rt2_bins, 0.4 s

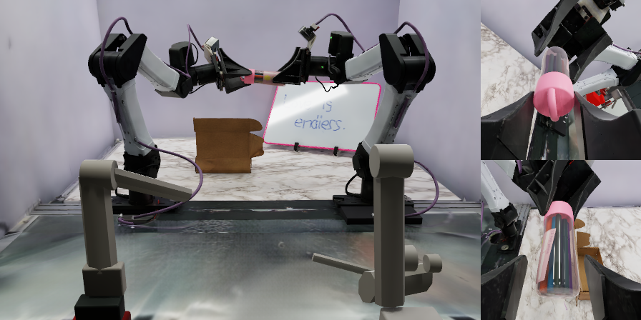R 226 -67 324, 2 100 7, 100 -2 0, 65. L 232 25 323, 20 -97 16, -70 -2 71, 43. Camera -1078 50 461, 96 -1 -29, -1 -100 0

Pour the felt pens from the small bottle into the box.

0 129 129 128 128 128 128 62 128 128 128 128 128 128 255
